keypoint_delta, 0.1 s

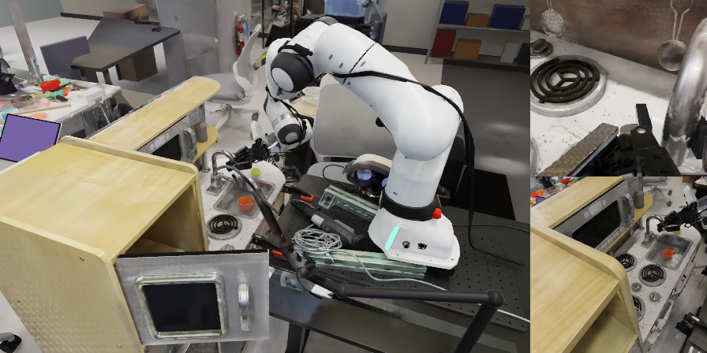R -137 719 1136, -90 41 -11, -12 1 99, 29. Camera 857, 0 56 83, 100 0 0

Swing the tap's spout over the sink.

R503501496500503507502503498
